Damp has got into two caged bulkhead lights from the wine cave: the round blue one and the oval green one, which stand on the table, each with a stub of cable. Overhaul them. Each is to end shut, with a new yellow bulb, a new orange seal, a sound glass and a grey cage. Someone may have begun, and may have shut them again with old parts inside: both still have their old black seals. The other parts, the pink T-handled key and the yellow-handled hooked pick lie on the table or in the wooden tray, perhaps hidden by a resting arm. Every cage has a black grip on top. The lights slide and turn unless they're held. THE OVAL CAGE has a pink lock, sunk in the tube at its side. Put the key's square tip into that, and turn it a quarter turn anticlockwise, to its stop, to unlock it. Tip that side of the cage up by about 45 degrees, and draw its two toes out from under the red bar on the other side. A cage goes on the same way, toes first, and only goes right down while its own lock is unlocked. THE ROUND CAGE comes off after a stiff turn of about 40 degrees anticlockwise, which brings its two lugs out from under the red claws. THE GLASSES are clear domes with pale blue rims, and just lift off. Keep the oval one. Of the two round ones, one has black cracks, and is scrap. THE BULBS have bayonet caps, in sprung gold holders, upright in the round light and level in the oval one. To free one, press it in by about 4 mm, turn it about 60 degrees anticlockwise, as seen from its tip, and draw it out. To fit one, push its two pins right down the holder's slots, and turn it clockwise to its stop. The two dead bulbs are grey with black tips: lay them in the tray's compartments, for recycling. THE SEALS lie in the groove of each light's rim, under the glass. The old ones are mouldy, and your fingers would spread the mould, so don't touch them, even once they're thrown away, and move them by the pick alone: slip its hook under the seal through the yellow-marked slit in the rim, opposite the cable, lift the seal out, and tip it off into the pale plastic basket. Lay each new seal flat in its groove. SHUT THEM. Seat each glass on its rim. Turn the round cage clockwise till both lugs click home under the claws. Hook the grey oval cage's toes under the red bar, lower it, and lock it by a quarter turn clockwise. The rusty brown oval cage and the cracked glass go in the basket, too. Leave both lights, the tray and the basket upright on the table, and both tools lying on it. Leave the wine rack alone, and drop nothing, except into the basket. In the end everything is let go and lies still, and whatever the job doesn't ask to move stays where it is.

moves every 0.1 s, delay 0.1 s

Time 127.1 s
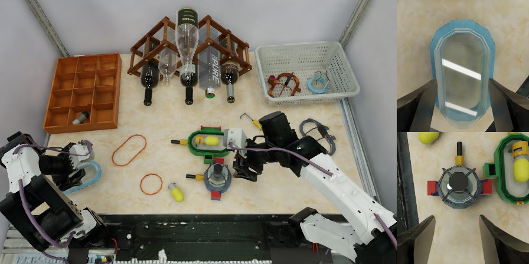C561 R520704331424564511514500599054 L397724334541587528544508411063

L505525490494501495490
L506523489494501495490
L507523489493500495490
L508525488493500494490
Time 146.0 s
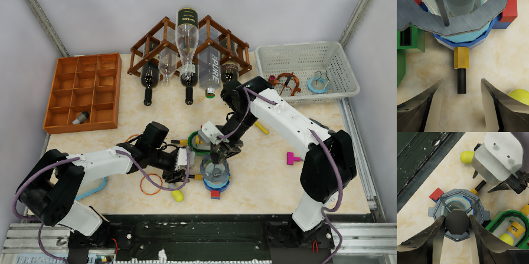C561 R505697334437562453438497578028 L488732335581558491490499401046

R542487492499519494490 L496451504500501495509
R550495494499524494490 L496451503500500496505
R551501495499527494490 L503451502499494501507
R548505499500527495490 L510451500498489505505
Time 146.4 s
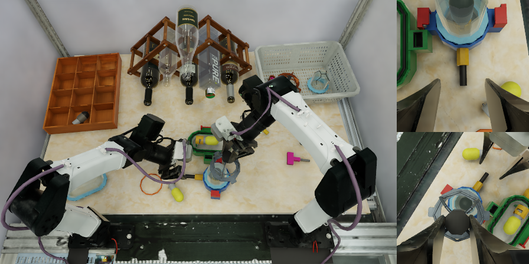C561 R515690331430562463452499588028 L486722336581559491489499401055

R545506503501527496490 L519458501498483510508
R545507504501526496490 L525465501497478513505
R545507504502526496490 L528477503496473516512
R545507503501526495490 L531485506495470517509
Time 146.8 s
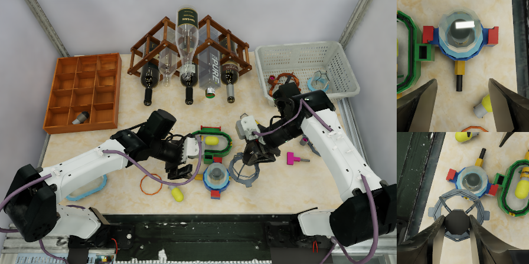C561 R529690331423561483479500598028 L493712333575566497497499400065

R546508501501526495490 L530492509495468518510
R546508500500526495490 L527493510496467518505
R547509497498525495490 L522491511498467517500
R546510495497524496490 L519488511499467516500
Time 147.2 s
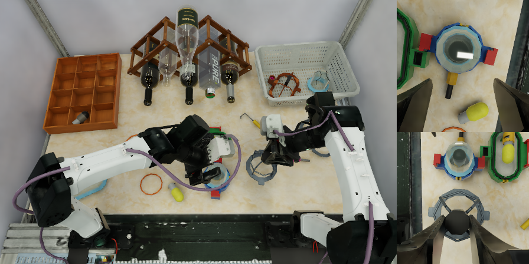C561 R542689332422562508508498600028 L504713331559580508517497402076

R546512494497524496490 L510488511499474511500
R545514492497522496490 L501489510500480506500
R544518491498522495490 L494489510500486502500
R544521491498521496490 L496487509501490499500
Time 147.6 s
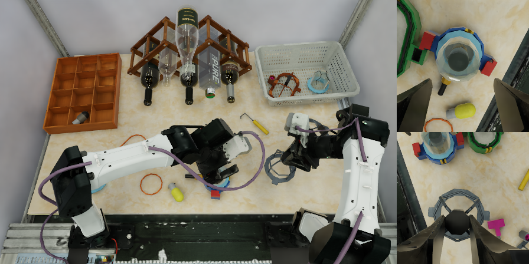C561 R556690333427562530538500592028 L508713332544588516535500406076

R542528491498520496490 L501485509502493496500
R541532491498519496490 L504484509502494495500
R530528492498512495490 L505484508502495495500
R530530494499511494490 L505485507502497495500
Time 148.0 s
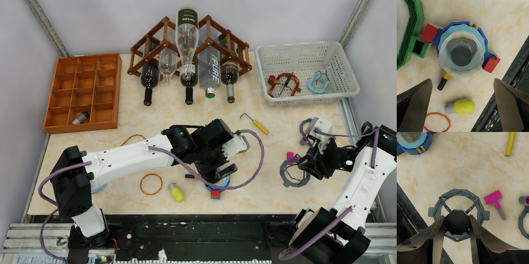C561 R568696331436561547561503579028 L507713332542589518539500408076

R532533496500511493490 L503489504501498496500
R532535496499512494490 L500494503
R531537496499511493490 L500495502
R526535497499507493490 L500496501
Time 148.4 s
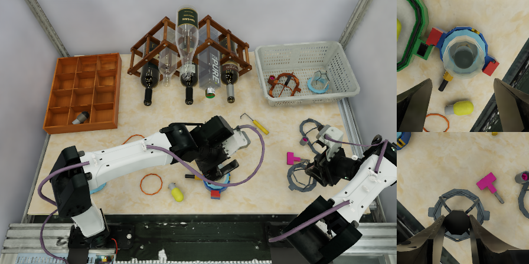C561 R576704330444561556573504568028 L508711334544588520542500409076

R521533497498505494490 L501498500
R517531497498502494490
R512528498498500494490
R509526497498499495490
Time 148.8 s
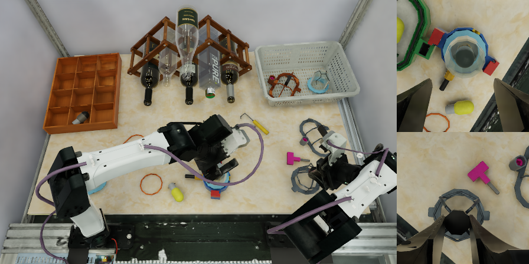C561 R580711330449561560578502563028 L508710334545587521542500409076

R508523496498499495490
R507519496497499495490
R507518496497499495490
R506518495497499496490 L500502499
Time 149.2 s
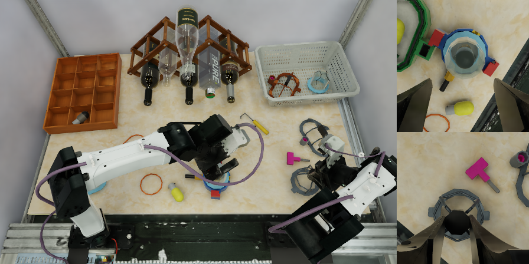C561 R581715331450562561578501563028 L508709334545587521542500409076

R505520495497499496490 L499502499
R504520494496499497490 L499502499
R505517495497499497490 L499502499
R505514495497499497490 L499502499
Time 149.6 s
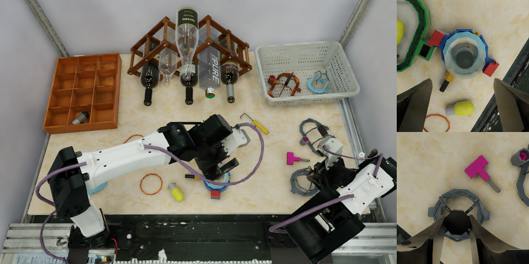C561 R581717331450562561578501563028 L508709334546587521542500409076

R505512495497499497490 L499502499
R504511494497499496490 L499502499
R504511494496499496490 L499502499
R503511494496499496490 L499502499
